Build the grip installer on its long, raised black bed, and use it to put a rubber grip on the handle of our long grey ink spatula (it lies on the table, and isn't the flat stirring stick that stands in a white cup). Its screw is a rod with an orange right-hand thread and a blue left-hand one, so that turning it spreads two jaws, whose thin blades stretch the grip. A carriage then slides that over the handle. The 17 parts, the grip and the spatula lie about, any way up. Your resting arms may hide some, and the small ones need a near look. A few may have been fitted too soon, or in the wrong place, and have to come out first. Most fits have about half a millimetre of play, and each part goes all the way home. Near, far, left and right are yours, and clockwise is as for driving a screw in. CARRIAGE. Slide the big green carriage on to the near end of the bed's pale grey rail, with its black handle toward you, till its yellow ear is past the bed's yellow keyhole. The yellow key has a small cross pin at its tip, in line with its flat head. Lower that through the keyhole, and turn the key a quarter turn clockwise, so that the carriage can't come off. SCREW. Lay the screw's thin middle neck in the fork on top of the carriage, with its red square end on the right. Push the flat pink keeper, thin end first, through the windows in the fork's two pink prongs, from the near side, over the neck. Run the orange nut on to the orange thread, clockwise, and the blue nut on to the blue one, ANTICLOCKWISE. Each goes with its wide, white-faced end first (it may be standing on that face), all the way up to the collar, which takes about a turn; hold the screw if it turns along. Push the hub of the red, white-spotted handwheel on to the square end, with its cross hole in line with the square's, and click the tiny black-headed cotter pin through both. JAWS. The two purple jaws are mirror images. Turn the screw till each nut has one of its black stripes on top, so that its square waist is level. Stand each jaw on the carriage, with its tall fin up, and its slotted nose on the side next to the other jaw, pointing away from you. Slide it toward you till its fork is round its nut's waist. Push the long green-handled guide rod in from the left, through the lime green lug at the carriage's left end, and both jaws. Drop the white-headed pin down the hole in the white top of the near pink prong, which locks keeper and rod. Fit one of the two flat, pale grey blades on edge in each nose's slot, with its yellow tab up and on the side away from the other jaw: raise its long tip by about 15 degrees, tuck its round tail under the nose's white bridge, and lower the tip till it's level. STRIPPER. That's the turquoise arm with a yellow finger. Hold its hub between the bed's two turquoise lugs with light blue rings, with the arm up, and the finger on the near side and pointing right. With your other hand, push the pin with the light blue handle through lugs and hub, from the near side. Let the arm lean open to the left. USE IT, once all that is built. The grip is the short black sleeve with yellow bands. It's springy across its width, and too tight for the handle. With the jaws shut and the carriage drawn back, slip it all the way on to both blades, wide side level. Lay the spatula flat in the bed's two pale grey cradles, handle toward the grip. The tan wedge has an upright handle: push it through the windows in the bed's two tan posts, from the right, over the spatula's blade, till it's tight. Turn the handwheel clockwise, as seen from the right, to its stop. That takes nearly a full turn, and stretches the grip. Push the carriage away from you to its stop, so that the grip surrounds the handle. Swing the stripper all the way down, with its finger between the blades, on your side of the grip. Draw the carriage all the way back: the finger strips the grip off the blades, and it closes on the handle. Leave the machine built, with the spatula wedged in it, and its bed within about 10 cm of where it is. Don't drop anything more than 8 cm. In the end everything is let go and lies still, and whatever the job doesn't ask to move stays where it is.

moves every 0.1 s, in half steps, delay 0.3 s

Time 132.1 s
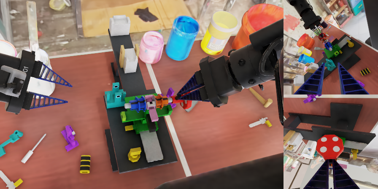C557 R546653346444582507522523405010e649580320 L481631330591542505479556420033e434587263

hold
R500500500500500500514 L500510502507504507510
R500500500500500500510 L498522504515510514510
R500500500500500500507 L497534506524520523505
